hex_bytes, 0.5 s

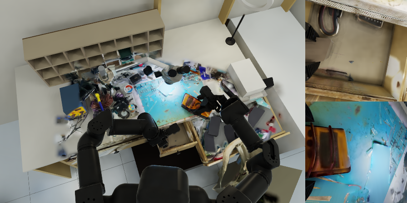R 263 1199 518, -57 77 29, 52 7 85, 94. L 91 1306 312, 22 97 12, 47 0 -88, 30. Camera 1222, 1 91 41, 100 -2 0

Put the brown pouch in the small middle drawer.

8008037FD8008008007AF8027FE7FD7F9802802734
